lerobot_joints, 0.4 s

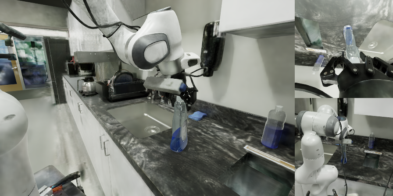R joints 1 -13 -24 -146 3 159 -18, 501 -204 186, 42 -6 -91, 16 99 1, 65. Camera -15 -391 372, 79 54 -27, 56 -83 0
{"j1.pos": 0.7, "j2.pos": -12.7, "j3.pos": -24.4, "j4.pos": -145.8, "j5.pos": 3.1, "j6.pos": 158.9, "j7.pos": -17.9, "grip.pos": 74}

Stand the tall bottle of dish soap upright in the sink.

{"j1.pos": 1.0, "j2.pos": -12.3, "j3.pos": -24.6, "j4.pos": -145.8, "j5.pos": 3.5, "j6.pos": 159.2, "j7.pos": -18.2, "grip.pos": 6}
